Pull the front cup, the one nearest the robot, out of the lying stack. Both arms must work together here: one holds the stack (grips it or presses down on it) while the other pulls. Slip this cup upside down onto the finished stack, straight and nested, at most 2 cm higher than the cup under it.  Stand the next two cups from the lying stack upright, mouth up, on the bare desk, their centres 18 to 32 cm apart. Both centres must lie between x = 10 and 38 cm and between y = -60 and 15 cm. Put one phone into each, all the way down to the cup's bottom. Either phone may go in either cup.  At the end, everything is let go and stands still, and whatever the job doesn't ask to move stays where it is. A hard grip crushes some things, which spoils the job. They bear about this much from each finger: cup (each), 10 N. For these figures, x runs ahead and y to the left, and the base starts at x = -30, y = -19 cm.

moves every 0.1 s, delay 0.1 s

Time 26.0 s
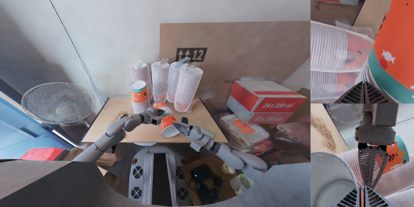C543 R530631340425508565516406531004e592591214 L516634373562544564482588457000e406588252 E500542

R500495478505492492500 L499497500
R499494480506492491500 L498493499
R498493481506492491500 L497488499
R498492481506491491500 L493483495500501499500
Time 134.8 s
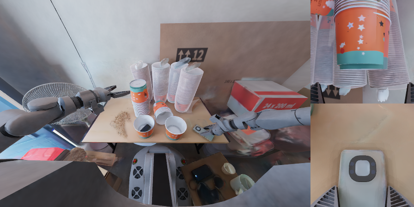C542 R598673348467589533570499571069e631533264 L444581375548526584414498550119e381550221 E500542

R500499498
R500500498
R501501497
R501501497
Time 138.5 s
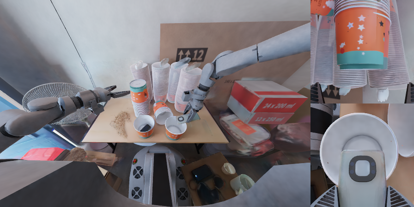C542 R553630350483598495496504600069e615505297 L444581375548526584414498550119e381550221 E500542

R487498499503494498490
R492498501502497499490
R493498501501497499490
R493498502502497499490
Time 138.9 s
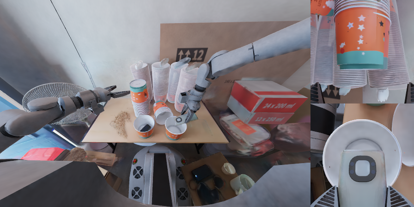C542 R550629349485599497490502599069e613504299 L444581375548526584414498550119e381550221 E500542

R492498501502497499490
R493498501502497499490
R493498502502497499490
R493498501502497499490
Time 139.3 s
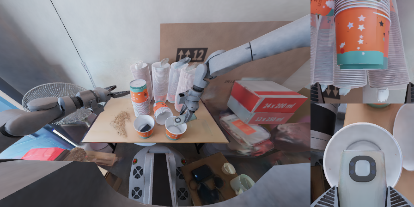C542 R548629348487599498486501599069e611503300 L444581375548526584414498550119e381550221 E500542

R494498502
R496498502
R498498503
R498499503
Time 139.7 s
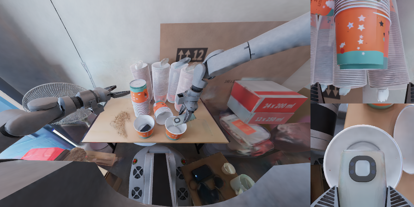C542 R546629348488599498484500599069e610502301 L444581375548526584414498550119e381550221 E500542

R498499503
R498499503
R499499502
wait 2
R498505503
R496511504
R495521501500500497490
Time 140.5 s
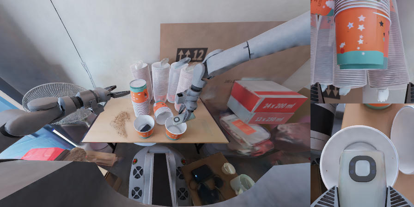C542 R546629350488599500484498599069e609503302 L444581375548526584414498550119e381550221 E500542

R494526498500500494490
R494530494499500492490
R495532493499500491490
R495530492500500490490
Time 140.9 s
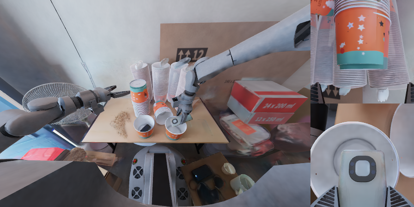C542 R544638352496600502484498599069e601507308 L444581375548526584414498550119e381550221 E500542

R494527491500500489490e468523520
R493524491500500488490e463524520
R495524490500500487490
R494522491500500486490
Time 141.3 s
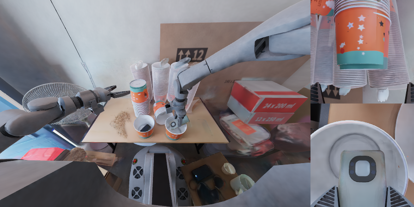C542 R541647351511599504484498599069e588515316 L444581375548526584414498550119e381550221 E500542

R492520492501500486490
R492520491501500488490
R494518490500500490490
R496515492500500492490
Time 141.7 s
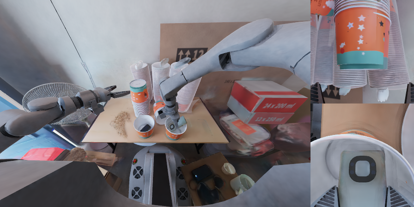C542 R539653351528596507484498599069e571523321 L444581375548526584414498550119e381550221 E500542

R496512492499500495490
R498511492499500497490e480502500
R501509494499500497490e482498500
R498506499
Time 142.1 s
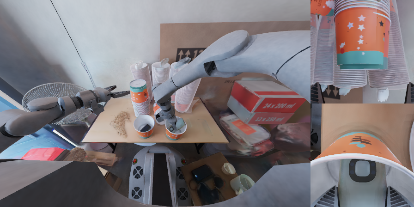C542 R538658349535593507483499599069e562527321 L444581375548526584414498550119e381550221 E500542

R499504499500500498490
R501506495
R503508493
R504506494e494496500
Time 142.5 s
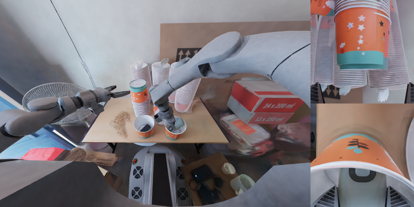C542 R536659350536593508483498598069e558527321 L444581375548526584414498550119e381550221 E500542

R504504495e495494500
hold
R501501499500501500518
R502501498499501500518
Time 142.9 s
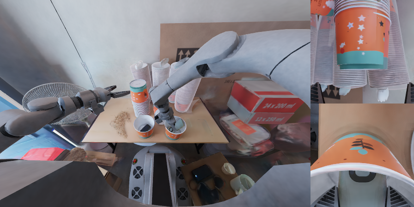C542 R537660349537593508483499599070e556527321 L444581375548526584414498550119e381550221 E500542

R502501497499501500513
R501501498
hold
hold
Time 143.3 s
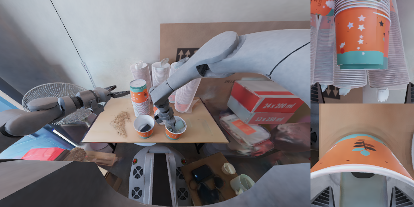C542 R537660349537593507484499599084e556526321 L444581375548526584414498550119e381550221 E500542

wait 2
R498493499
R494485498
R491474498500500503500
R490467499499499505500
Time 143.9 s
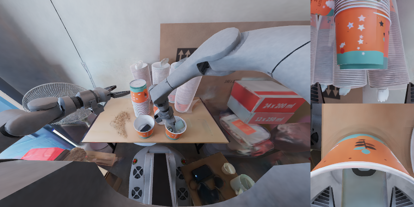C542 R536657348536593506484500599084e557523321 L444581375548526584414498550119e381550221 E500542

R492459502499500510500e527455500
R490454502498500514500
R491450505499500517500
R492450504498500518500
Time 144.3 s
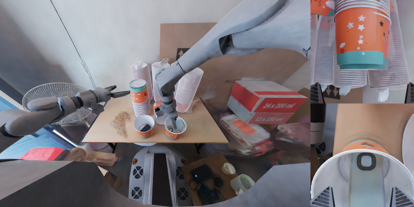C542 R532642346522597503484501599084e568508320 L444581375548526584414498550119e381550221 E500542

R494456505499500516500
R496463506499500514500e546483482
R498479504500500508500e528495490
R498492503
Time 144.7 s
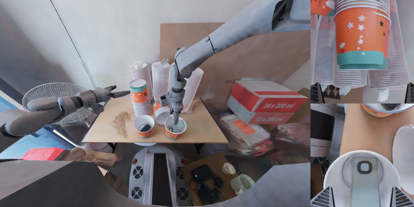C542 R530627347503600500484500599084e586497314 L444581375548526584414498550119e381550221 E500542

R498498502
R499498503
R499498503
R499498503
R499499502
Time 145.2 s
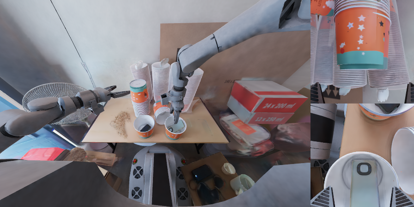C542 R530626347501600500484500599084e588497313 L444581375548526584414498550119e381550221 E500542

hold
hold
hold
hold
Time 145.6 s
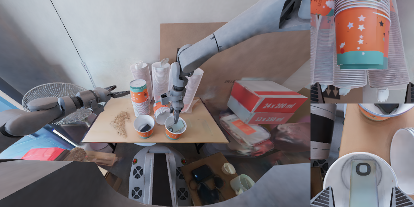C542 R530626347501600501484499599084e588497313 L444581375548526584414498550119e381550221 E500542

hold
hold
hold
hold
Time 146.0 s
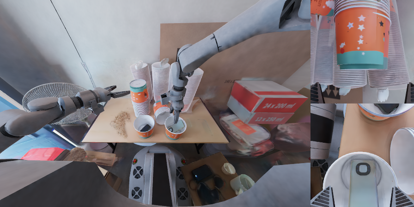C542 R530626347501600501484499599084e588497313 L444581375548526584414498550119e381550221 E500542

hold
hold
hold
hold
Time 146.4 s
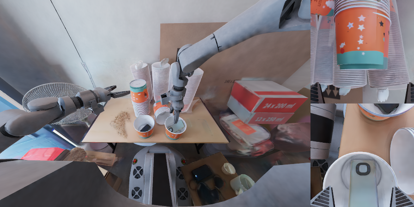C542 R530626347501600501484499599084e588497313 L444581375548526584414498550119e381550221 E500542

done
